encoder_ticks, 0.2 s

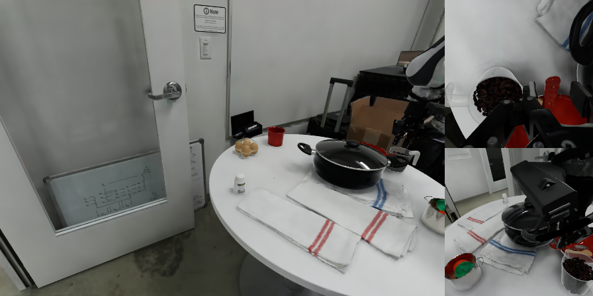R joints -22 39 -10 -108 24 140 -19, 530 -293 136, 1 19 -98, 49 86 17, 39. Camera 329 714 500, 72 -53 -46, -59 -81 1
1794,2488,1939,822,2320,3636,1829,39

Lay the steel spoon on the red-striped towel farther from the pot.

1778,2511,1954,845,2341,3643,1815,38
